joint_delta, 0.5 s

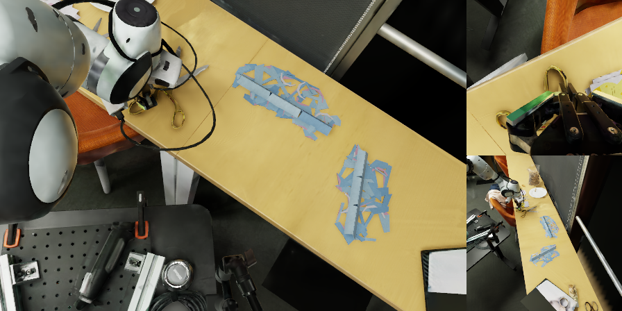R joints 1 40 -11 -111 25 151 30, 614 -102 19, 7 8 -99, 86 50 10, 9. Camera 156 -197 852, 34 -16 -93, -5 -99 15

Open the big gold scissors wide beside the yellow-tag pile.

R507504493501500512519491
